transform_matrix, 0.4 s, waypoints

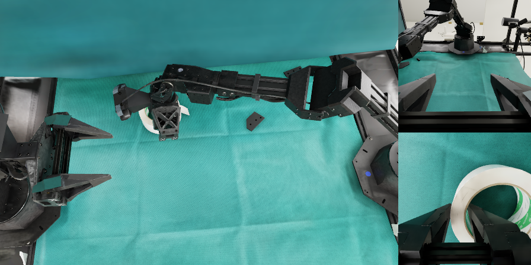R 179 116 40, -3 24 -97, 99 14 0, 19. L 1 182 296, 0 -100 -4, -100 0 2, 68. Camera -195 28 780, 42 -1 -91, -8 -100 -2
right matrix: -0.139 0.990 -0.033 0.179 0.960 0.142 0.239 0.116 0.242 0.002 -0.970 0.040; gripper: 0.019
left matrix: 0.021 -1.000 0.001 0.001 -0.039 -0.002 -0.999 0.182 0.999 0.021 -0.039 0.296; gripper: 0.068

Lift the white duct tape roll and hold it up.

right matrix: -0.118 0.993 0.014 0.165 0.937 0.107 0.333 0.106 0.329 0.052 -0.943 0.075; gripper: 0.000
left matrix: 0.021 -1.000 0.001 0.001 -0.038 -0.002 -0.999 0.182 0.999 0.021 -0.038 0.296
